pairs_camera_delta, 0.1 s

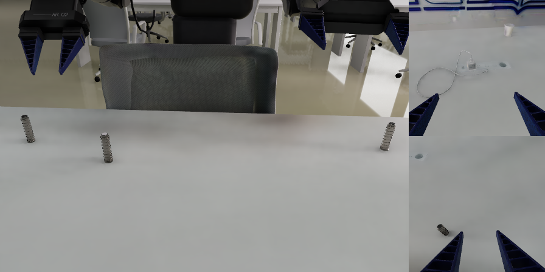R -281 -121 565, 5 90 -43, -100 3 -6, 46. L 228 -132 458, -17 68 -71, -99 -10 14, 103. Camera 327, 1 -88 -47

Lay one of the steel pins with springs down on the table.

R: position x=-38 y=+14 z=+57 rotation rx=+1.5 ry=+2.0 rz=+1.5 grip=-1
